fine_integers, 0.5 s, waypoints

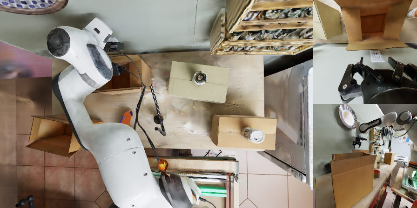R 687 302 300, 25 0 -97, -2 100 0, 88. Camera 449 -2 1062, 1 14 -99, 0 -99 -14
68720,30211,30004,-314,28875,-17,8780

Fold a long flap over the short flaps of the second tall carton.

68295,30248,27105,-387,28991,66,8764
